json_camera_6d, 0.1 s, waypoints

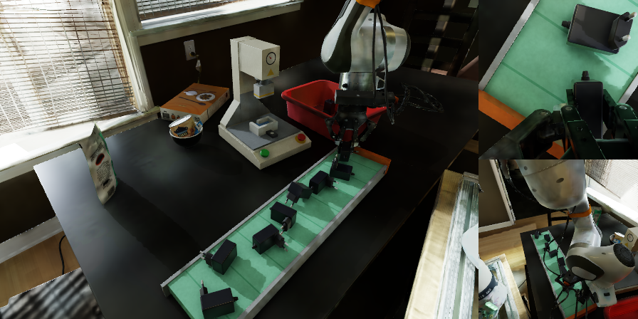R 308 -29 798, -2 93 37, -98 -9 19, 28. Camera 535, -4 -81 -59
{"arm": {"position": [0.308, -0.029, 0.798], "rotation": [-0.208, 0.360, -0.910, -0.978, -0.094, 0.186], "gripper": 0.028}}

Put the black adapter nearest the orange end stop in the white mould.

{"arm": {"position": [0.319, -0.049, 0.774], "rotation": [0.183, 0.340, -0.922, -0.978, 0.155, -0.137], "gripper": 0.000}}
